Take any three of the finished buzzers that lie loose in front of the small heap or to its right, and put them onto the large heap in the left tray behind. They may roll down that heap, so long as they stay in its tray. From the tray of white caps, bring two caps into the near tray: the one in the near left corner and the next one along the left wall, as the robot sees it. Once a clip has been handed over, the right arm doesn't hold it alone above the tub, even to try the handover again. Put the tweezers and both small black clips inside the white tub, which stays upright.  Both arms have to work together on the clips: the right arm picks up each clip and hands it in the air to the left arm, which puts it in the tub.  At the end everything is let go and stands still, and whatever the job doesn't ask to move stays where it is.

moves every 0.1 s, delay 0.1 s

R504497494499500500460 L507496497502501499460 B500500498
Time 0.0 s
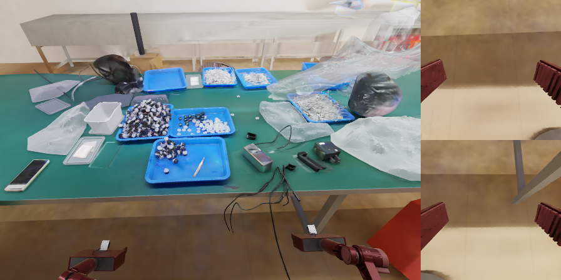C540 R598724351501583556600498501093e603654216 L393726340498581559600503500092e389652203 E500540

R507493488498499500460 L516493493504502498460
R515488474496498500470 L531486486508505497460
R523483462495497500484 L544480481512508495474
R528481454493497500493 L552477475513509494489
R529479450492498500500 L554475474514508494500
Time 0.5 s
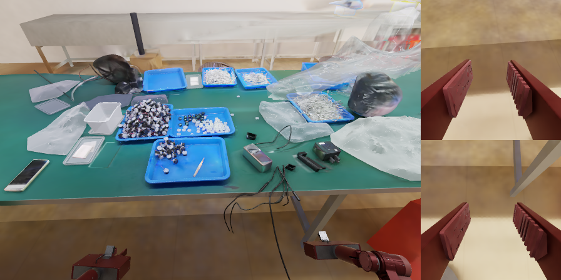C540 R605719338499587550600499502044e609652209 L406718335507571570600498491034e391649191 E500540

R530474452493497499500 L556474474514510494500
R530470454492495499500 L555472474513512494500
R530461463492494499500 L553470475510517495500
R528454470492493499500 L553468477507521497500
R525447482493492498500 L550465479504526498500
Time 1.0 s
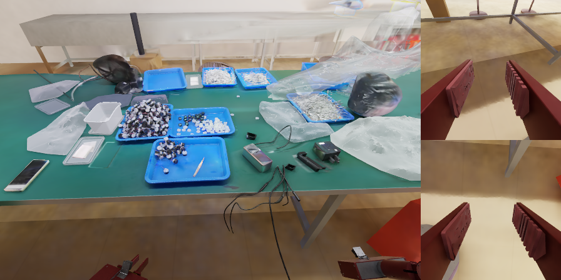C540 R621703316496593536600500509043e626645198 L434703322533551579594493466032e384641179 E500540

R523443491494491497500 L550463479501531499500
R520439499495490497500 L543463483499534502500
R519439501495490498500 L539463485497535503500
R519439503495490498500 L534463488496535505500
R519439503494490497500 L532463490496536505500
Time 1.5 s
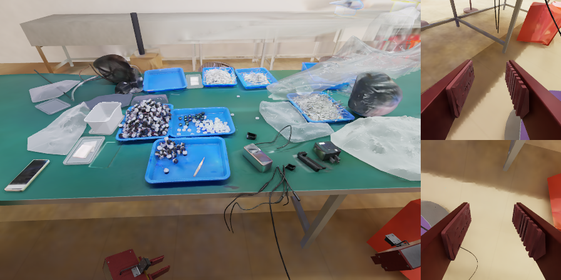C540 R632674311494597524597500525043e643637211 L460683312572552546558491419032e339626218 E500540

R519439503495490497500 L530457493495534508500
R519439502495491498500 L529449496494532513500e510425621
R518441502495491498500 L525438498492525521500e529443597
R518444502495491497500e530463536 L520434498493517526500
R514455501496493498500e528463525 L510438500496506530500
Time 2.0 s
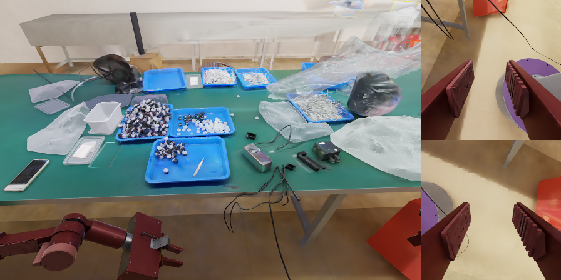C540 R641643313494599513591500541043e655626233 L474660308568573499514486402032e337592278 E500540

R513463500497494498500 L501442503498498534500
R508475500498496498500 L494449505500494533500e565448555
R505483501499497499500e514481505 L491454506501490531500e566453541
R503492499e516481496 L493465503501491525500
R503497499 L494471503502494521500
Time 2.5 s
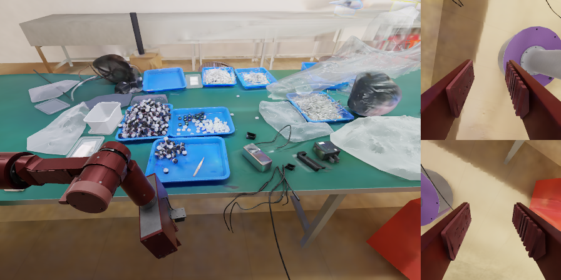C540 R646628312495600508588501548043e664613241 L473633310518598500531494405032e366566307 E500540

R501500498 L495481501501496515500
Re510489494 L498488499500498509500e521490506
Re510489494 L498495498500499504500e509501502
L500499498
L499501498
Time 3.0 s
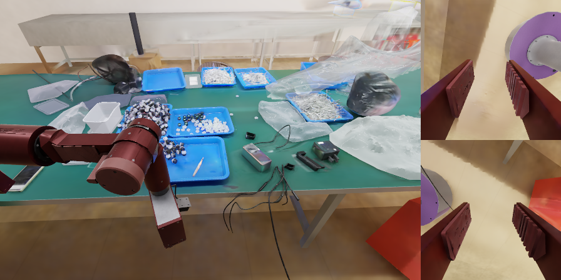C540 R646628313495600508588500548043e668609239 L471625312500600502539502408032e380556312 E500540

L499501498
L499501498
L499501497
hold
hold
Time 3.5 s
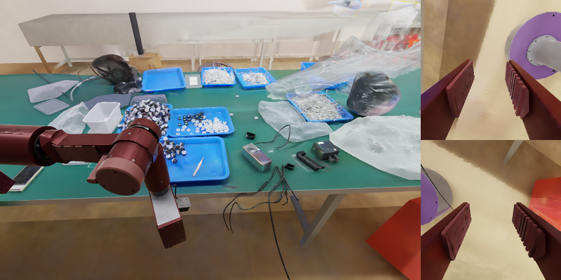C540 R646628312495600507588501548043e668609238 L471625312500600502539502408032e380556311 E500540

hold
R501500499e500500499
R505502496499502500500e503498493
R510505491499503500500e506496484
R515506485499504501500e509493474
R519506481499506501500e511489467
R523505478499507500500e513484462
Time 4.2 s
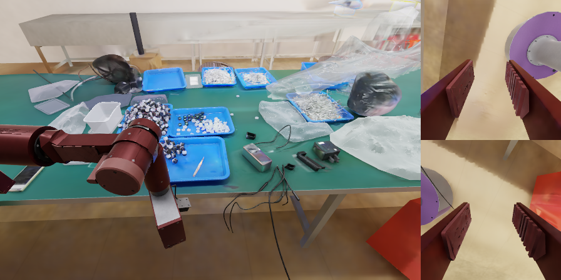C540 R651630308495600506590502544043e671606231 L471625312500600502539502408032e380556312 E500540

R526503476499507499500e514477460
R527499476499507498500e515470459
R526495477499506497500e514462462
R524490481499505496500e514455466
R519486486499504496500e512449472
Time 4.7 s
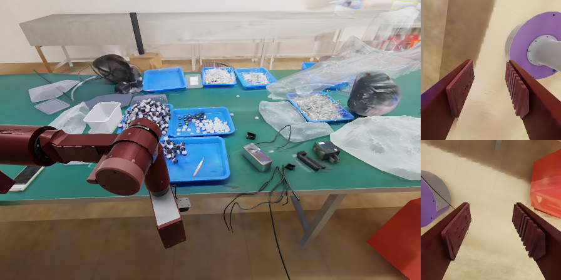C540 R664629296498600506595499532043e678591212 L471625312500600502539502408032e380556312 E500540

R514483491499502496500e510445480
R508482498499501495500e508443489
R500483505499499495500e506442499
R491485511499497497500e503446510
R483490516498495498500e501449518
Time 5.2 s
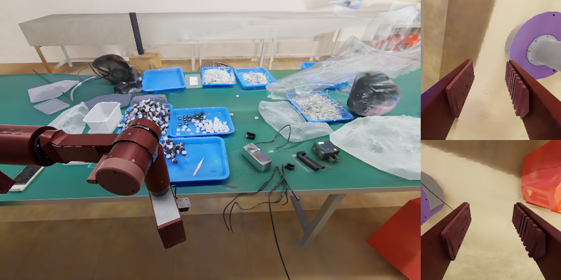C540 R668620296506600506595492530043e682563205 L471625312500600502539502408032e380556312 E500540

R476493520498494498500e499452526
R468499521498494500500e497459532
R464504520497493502500e495467535
R462508519497493502500e494474536
R461511516497494503500e493480536
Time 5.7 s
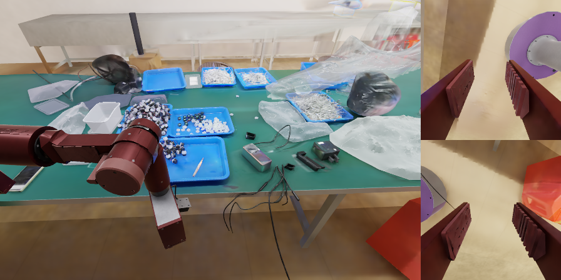C540 R653618307506600504591494540043e681541219 L471625312500600502539502408032e380556312 E500540

R464511513497494503500e493486532
R469510510497495503500e494491527
R476508506498496502500e495495520
R486506503e497497511
R495502501e499499504
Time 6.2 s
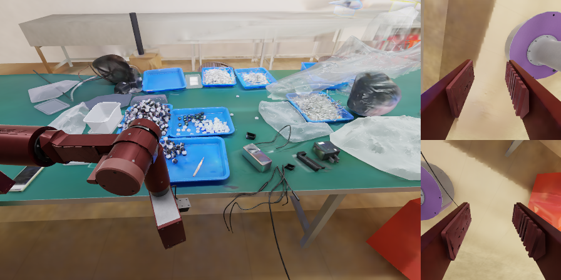C540 R638623313501600500588499548043e679535232 L471625311500600502539502408032e380556312 E500540

hold
hold
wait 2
Le499488499
hold
hold
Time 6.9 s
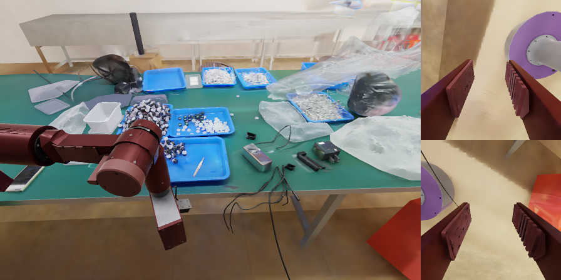C540 R637623313501600500587499548043e679535233 L471625311500600501539501408032e380554311 E500540

hold
hold
hold
B505502500
B510503499
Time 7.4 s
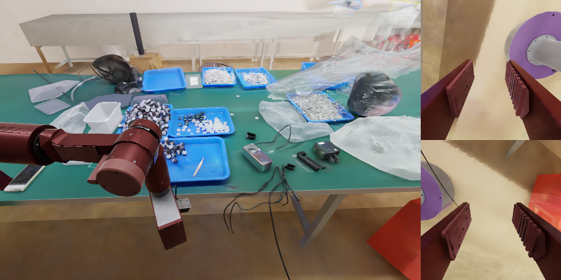C540 R637623313501600500587499548043e679535234 L471625311500600502539502408032e380553312 E500540

B514504499
B518505499
B519506499
B519506499
B519506498
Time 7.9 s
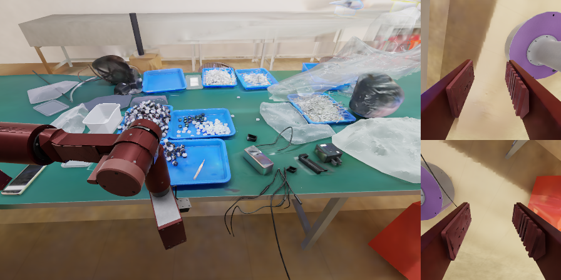C540 R642627312501600500587499549043e685539233 L477629310500600502539502408032e386557310 E500540

B519506498
B519506498
B519506498
B519506499
B519506499
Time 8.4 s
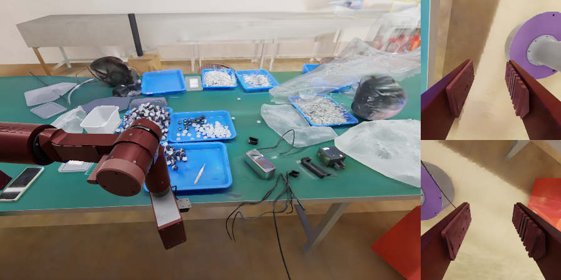C540 R643622312501600500587499549043e685534233 L477624310500600502539502408032e386552309 E500540

B519506498
B519506498
B519506498
B519506498
B519506499
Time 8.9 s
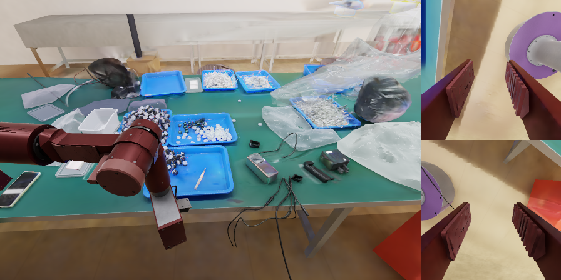C540 R640623315501600500587499549043e683535235 L475625313500600502539502408032e384553313 E500540

B519506499
B519506499
B519506498
B519506498
B519507498
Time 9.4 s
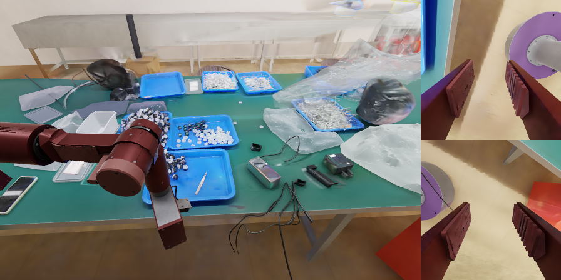C540 R638623314501600500587499549043e681535235 L473626312500600502539502408032e382553311 E500540

B519507498
B520507498
B520506499
B520506499
B519506499
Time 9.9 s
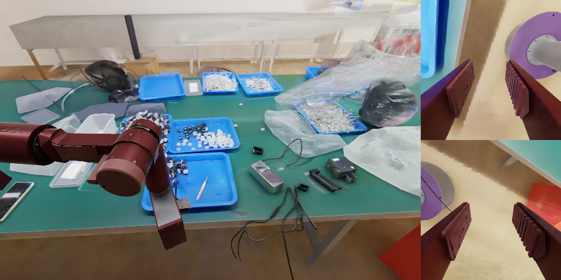C540 R641625314501600500587499549043e684537235 L475627312500600502539502408032e385555311 E500540

B519506498
B519506498
B519506498
B519506498
B519506498
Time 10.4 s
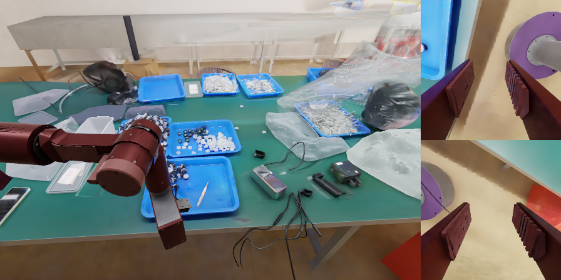C540 R638623317501600500587499549043e681535238 L473626314500600502539502408032e382554313 E500540

B519506498
B519506499
B519506499
B519506499
B519506498
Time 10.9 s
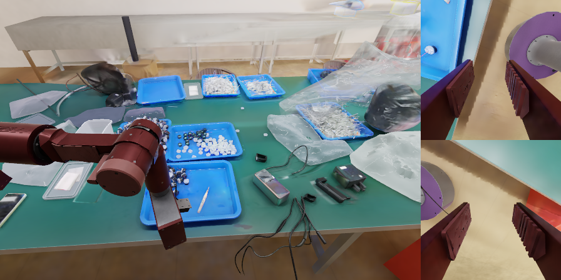C540 R641623313501600500587499549043e683535234 L476625311500600502539502408032e385553311 E500540

B519506498
B519506498
B519507498
B519507498
B519507499
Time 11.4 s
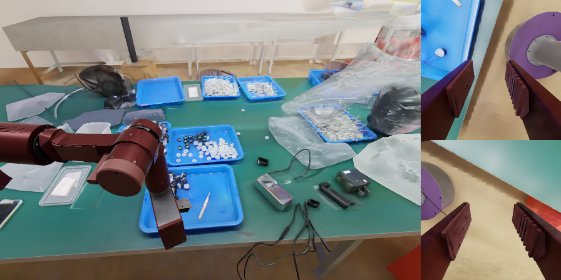C540 R643622313501600500587499549043e685534234 L477624311500600502539502408032e386552310 E500540

B519506499
B519506498
B519506498
B519506498
B519506498
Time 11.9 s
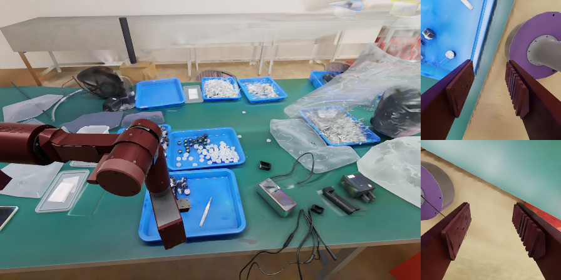C539 R639622316501600500587499548043e681534237 L474625315500600502539502408032e383553315 E500540

B519506499
B519506499
B519506499
B519506498
B519506498
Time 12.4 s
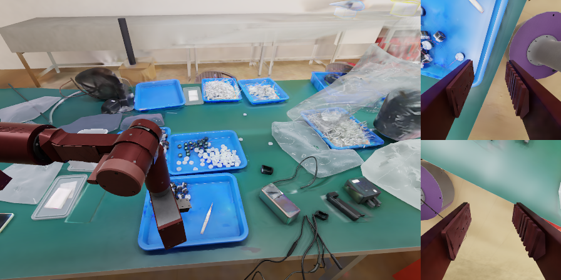C540 R639624314501600500587499549043e682536235 L474626312500600502539502408032e383554311 E500540

B519506498
B519506498
B519506498
B519506499
B520506499
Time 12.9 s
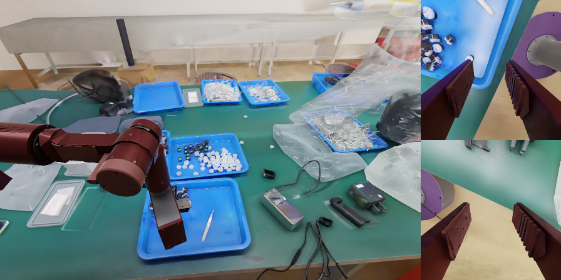C541 R642623313501600500587499549043e684535234 L476626310500600502539502408032e385553309 E500540

B519507499
B519507498
B519507498
B519506498
B519506498
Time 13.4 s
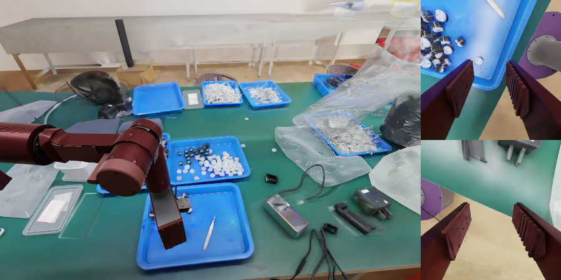C540 R642618315501600500587499550043e685530236 L476621310500600502540502409032e386548309 E500540

B519506498
B519506499
B519506499
B519506499
B519506498
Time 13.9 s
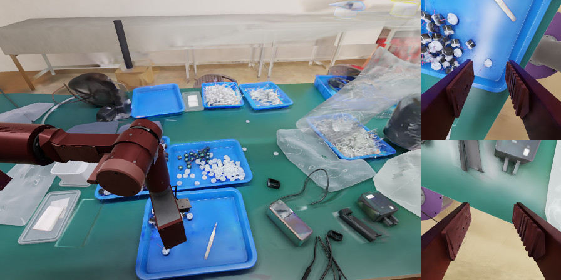C540 R640623318501600500587499549043e683535239 L475625314500600502540502408032e384553313 E500540

B519506498
B520506498
B520506498
B520506499
B519506499
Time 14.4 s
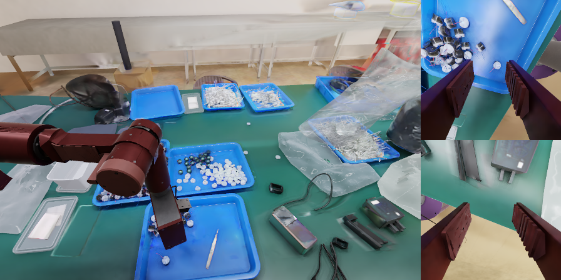C540 R639625316501600500587499549043e682537236 L473627312500600502540502408032e383555311 E500540

B514505499
B509504499
B505503499
hold
hold
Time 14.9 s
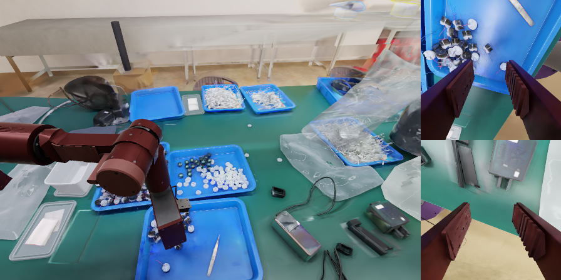C540 R641626312501600500587499549043e683538232 L475629310500600502539502408032e384556310 E500542

hold
hold
E500602
E500602
E500559
E500514
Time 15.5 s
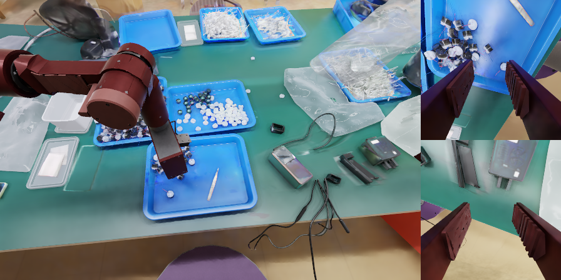C557 R644620315501600500587499549043e686532236 L478623313500600502539502408032e387551313 E500558

hold
hold
L496505496
L493509491
L485518482
L479526475
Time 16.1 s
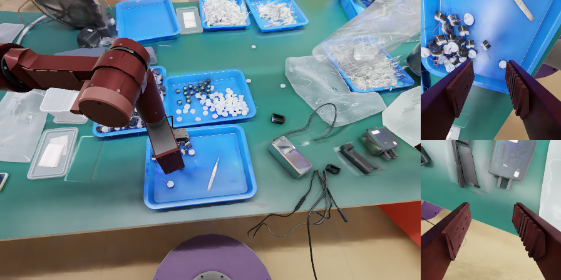C560 R644620315501600500587499549043e686532236 L476625310500600502538502408032e385552312 E500560

L480526475
L482522478499499500500e484526494
L488515485e489525495
L493510491
L497505496
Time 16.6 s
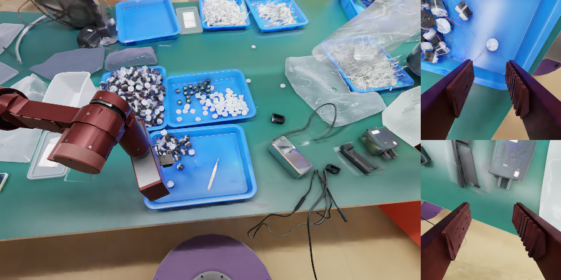C560 R644620315501600500587499549043e686532236 L467636299499600501539501408032e377562310 E500560

L499501499
hold
hold
L504505501
L508511502
L512520503
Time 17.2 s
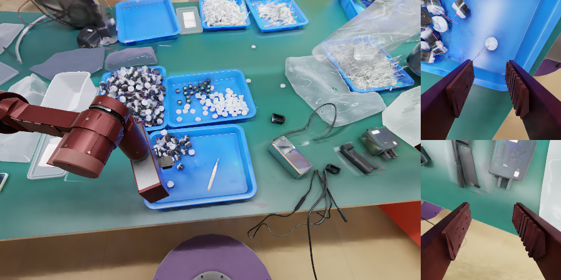C560 R644620315501600500587499549043e686532236 L467638299500600501539501408032e377564310 E500560

L516526504e515524502
L510528502e510528499
L503528499
L501521499
L500514499
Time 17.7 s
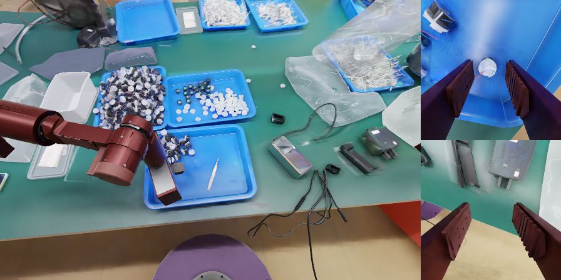C560 R644620315501600500587499549043e686532236 L472651300500600501539501408032e382573310 E500560

L500506500
Le500507498
Le500506498
hold
hold
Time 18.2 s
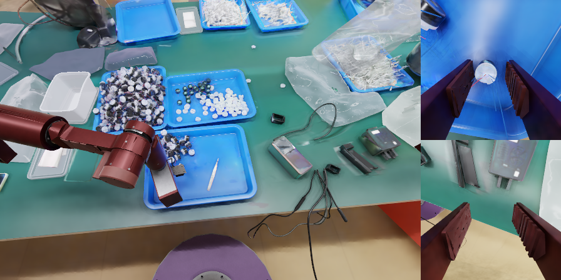C560 R644620315501600500587499549043e686532236 L472653300499600501539501408032e382576309 E500560

hold
L500501500
L500502500
L500503500
L500503500
L500503500e500513496
L500503500e500515496
